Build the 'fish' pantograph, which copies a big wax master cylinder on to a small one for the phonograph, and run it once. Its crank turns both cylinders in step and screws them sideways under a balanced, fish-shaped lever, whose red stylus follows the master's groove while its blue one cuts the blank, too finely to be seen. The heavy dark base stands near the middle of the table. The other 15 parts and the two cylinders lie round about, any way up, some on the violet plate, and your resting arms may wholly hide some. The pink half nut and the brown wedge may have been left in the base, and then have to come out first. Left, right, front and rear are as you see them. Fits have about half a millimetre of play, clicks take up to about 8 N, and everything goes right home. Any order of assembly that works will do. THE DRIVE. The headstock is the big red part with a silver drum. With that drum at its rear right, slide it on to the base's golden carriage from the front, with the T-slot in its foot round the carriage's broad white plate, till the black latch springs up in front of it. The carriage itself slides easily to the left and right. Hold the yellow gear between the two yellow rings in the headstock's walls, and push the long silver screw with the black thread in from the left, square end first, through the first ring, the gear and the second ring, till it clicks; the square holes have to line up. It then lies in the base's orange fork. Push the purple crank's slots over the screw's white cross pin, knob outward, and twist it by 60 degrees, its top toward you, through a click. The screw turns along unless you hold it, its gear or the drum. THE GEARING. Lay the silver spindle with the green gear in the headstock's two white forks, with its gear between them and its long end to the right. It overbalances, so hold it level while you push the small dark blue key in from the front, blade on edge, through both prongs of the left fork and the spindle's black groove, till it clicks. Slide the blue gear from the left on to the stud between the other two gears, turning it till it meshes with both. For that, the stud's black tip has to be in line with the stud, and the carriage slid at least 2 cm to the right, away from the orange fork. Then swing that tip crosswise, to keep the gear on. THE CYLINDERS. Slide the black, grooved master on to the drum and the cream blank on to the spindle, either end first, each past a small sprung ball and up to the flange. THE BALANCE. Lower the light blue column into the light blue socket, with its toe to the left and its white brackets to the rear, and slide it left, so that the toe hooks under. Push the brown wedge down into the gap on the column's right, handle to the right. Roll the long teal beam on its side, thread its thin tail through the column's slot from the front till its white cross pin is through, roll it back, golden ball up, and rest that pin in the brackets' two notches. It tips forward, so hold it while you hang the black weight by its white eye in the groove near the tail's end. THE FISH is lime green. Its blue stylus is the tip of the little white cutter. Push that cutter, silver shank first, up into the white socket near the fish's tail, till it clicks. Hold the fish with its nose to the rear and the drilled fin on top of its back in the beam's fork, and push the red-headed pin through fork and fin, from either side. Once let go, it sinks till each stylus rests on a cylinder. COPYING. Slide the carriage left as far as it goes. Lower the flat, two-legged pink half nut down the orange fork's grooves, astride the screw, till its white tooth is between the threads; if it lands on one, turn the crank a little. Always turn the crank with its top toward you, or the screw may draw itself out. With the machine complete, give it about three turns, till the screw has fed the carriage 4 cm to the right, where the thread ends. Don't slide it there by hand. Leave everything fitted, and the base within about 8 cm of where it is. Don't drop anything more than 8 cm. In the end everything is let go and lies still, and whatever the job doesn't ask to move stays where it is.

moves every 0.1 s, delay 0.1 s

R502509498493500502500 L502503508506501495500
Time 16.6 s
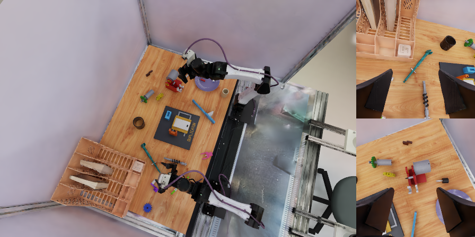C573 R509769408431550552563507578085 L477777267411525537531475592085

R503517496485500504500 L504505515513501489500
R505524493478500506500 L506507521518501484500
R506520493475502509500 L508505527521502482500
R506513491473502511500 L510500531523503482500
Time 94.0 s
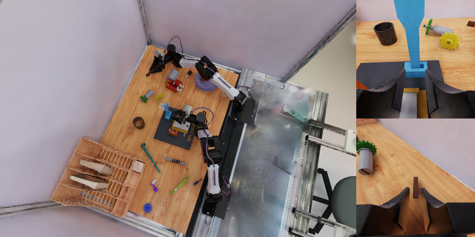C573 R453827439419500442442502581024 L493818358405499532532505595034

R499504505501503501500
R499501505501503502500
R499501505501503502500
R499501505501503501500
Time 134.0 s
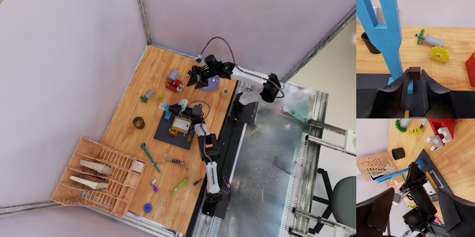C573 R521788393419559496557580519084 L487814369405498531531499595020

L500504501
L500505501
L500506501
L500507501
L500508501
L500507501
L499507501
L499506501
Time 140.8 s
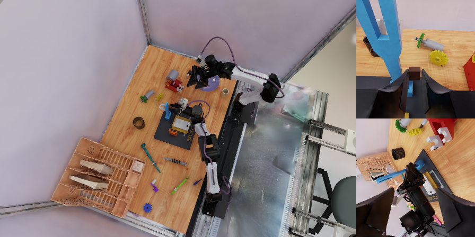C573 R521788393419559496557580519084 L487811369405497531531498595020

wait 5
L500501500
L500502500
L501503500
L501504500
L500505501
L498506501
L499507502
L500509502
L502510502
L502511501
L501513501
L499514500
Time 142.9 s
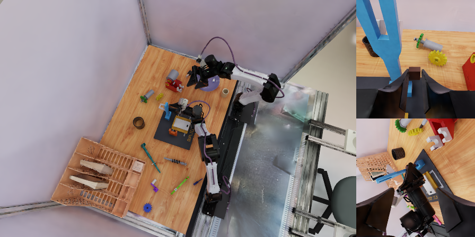C573 R521788393419559496557580519084 L487811369405496531531497595020

L500516500
L500516500
L500515500
L500509500
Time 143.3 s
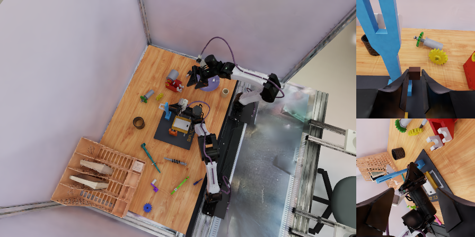C573 R521788393419559496557580519084 L487813369405496531531498595020

L500503500
L499503500
L500503500
L500503500
L500503501
L500503500
L499503500
L500503501
L500503501
L500503501
L500498501500501500490
L500494501501500500490
L500490501
L501486501502500500490
L500485500501500500490
L500483500499501500490
L500485500
L500487500
L501488501
L501490501
L501490501
L500490500
L500490500
L500490500
L501490501
L501489501
L501490501
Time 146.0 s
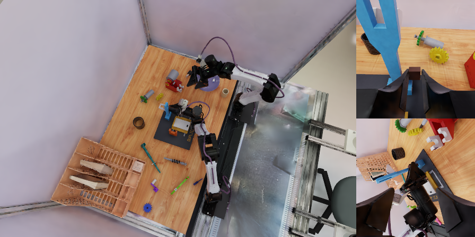C573 R521788393419559496557580519084 L487814369405496531531498595020

L500490500
L500489500
L500489500
L500488500504499500490
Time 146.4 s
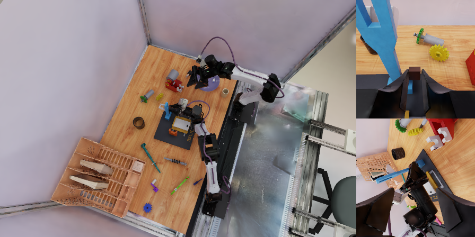C573 R521788393419559496557580519084 L488815369405498532532502595020

L500486499505499501490
L499487499505499501490
L499489499505499501490
L499493499504499501490
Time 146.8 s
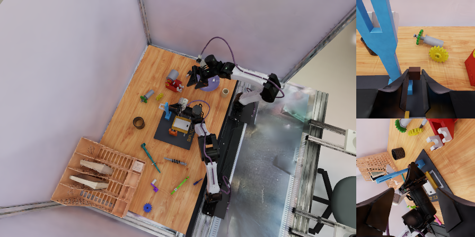C573 R521788393419559496557580519084 L488813369405498533533501595020

L500498499
hold
L500502498
L499503498
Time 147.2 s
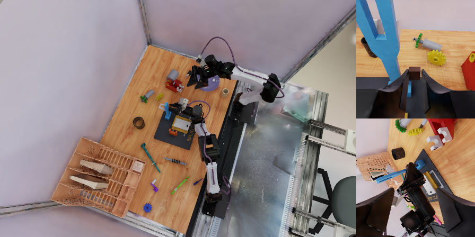C573 R521788393419559496557580519084 L487811369405496532533497595020

L499504498
L500505498
L500505499
L500504499
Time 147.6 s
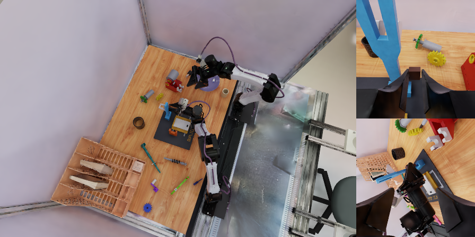C573 R521788393419559496557580519084 L487810369405496532532497595020

L500504499
L500504500
L500505500
L500506499497500499490
L501508499496500499490
L501507499496500499490
L501507499497500499490
L500506499497500499490
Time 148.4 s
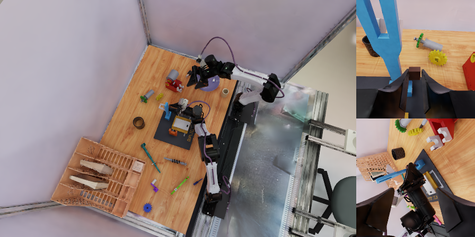C573 R521788393419559496557580519084 L487811369405496531532497595020

L500506500
L500505500
L500505500
L500504500
L500503500
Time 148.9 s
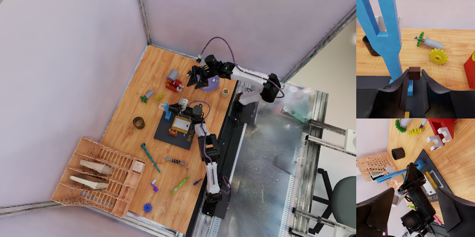C573 R521788393419559496557580519084 L487812369405497532532499595020

hold
hold
hold
hold
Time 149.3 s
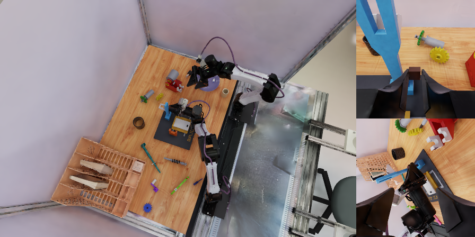C573 R521788393419559496557580519084 L487813368405498532532500595020

hold
L500501500
L500503500
L500504500
L500506499
L500508499
L500510499
L501512499
L501514499
L501516499499500500490
L501518499
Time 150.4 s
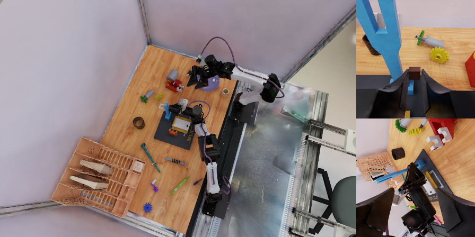C573 R521788393419559496557580519084 L487813368405498532532500595020

L501519499
L501518498
L500518498
L499519498
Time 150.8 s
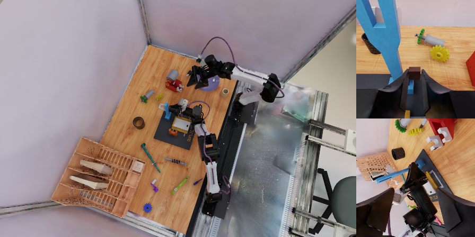C573 R521788393419559496557580519084 L487814368405498532532500595020

L499519498
L500519499
L501516499
L500513499
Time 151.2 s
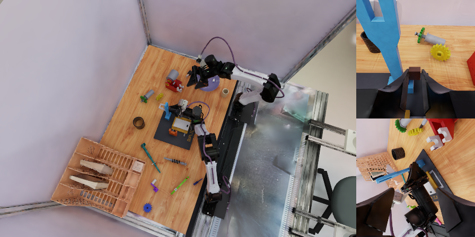C573 R521788393419559496557580519084 L487816368405498531531500595020

L500513499
L500513499
L501512499
L500508499
L500503499
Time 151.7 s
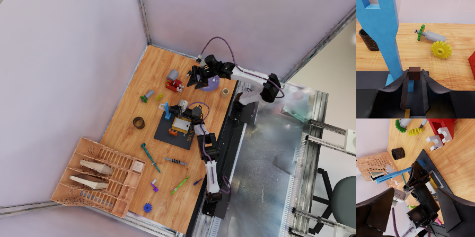C573 R521788393419559496557580519084 L487818368405498532532500595020

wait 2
L500506499
L500509498498500500490
L501512498
L501512498
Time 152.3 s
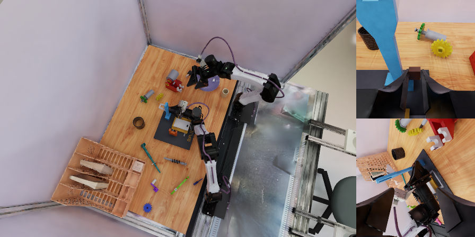C573 R521788393419559496557580519084 L487820368405498532532500595020

L500512498497500500490
L500513497496500499490
L500515497494500499490
L500516498493500499490
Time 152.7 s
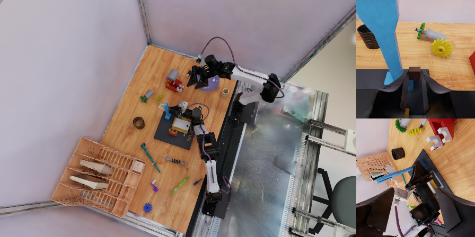C573 R521788393419559496557580519084 L487820368405497532532498595020

L501516498493500499490
L502516498493500499490
L502516498493500499490
L501516497493499499490
L501516497493500499490
L501516497493500499490
L501516497493500499490
L501516497493500499490
L501516497493500499490
L501515498494500499490
L501514498494500499490
L501514498494500499490
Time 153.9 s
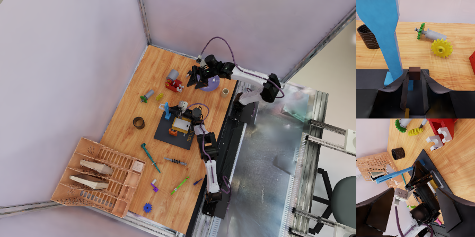C573 R521788393419559496557580519084 L487820368405497532532498595020

L501514498494500499490
L501514498494500499490
L501514498494500499490
L501514498494500499490
L501514498494500499490
L501514498494500499490
L501514498494500499490
L500507499497500499490
L500500500500500500490
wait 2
L500501500499500500514
L500501500499500500505
L500501500
L500501499
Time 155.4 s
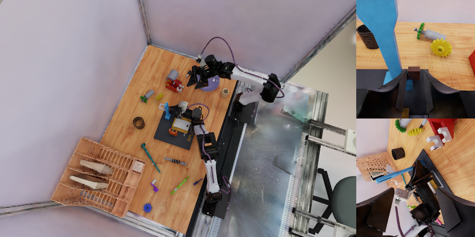C573 R521788393419559496557580519084 L487820368405497532532499595027

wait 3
L507498498
L514496496
L519494494
L523494492
L524492493
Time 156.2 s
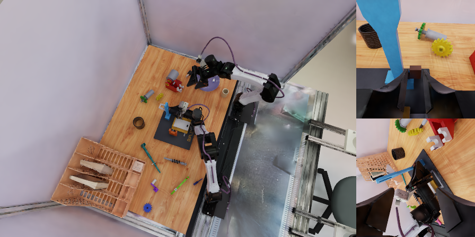C573 R521788393419559496557580519084 L489820367405496531532498595025

L522491494
L517484496503499500500
L500500500500500500500
L500500500
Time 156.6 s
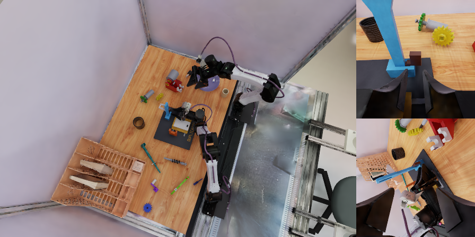C573 R521788393419559496557580519084 L493825366405499532532505595025

hold
hold
R495507503508498500471 L502485500
R490514506515496500471 L505472498
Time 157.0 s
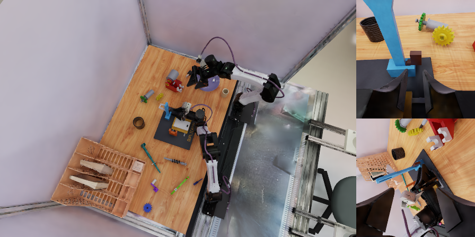C573 R521788393419559496557580519080 L493825366405499532532505595025

R487519510521496500479 L512459496499502499540
R486521511523495501500 L520447495498503499540
R488517511522497502500 L522440497501504499540
R488513512522497503500 L527428498505506499522
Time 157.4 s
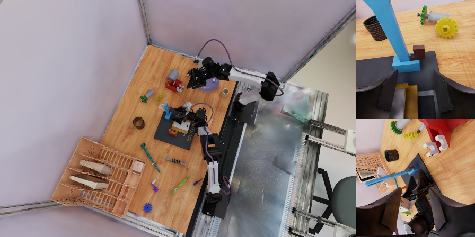C573 R519794394420560500557576533055 L495825363406506533533518593065

R490507510517498503500 L520431501510504500518
R489507511517498502500 L522430497510505499508
R489508511517498502500 L525430497509506498500
R491508509515499501500 L523437496509506498500
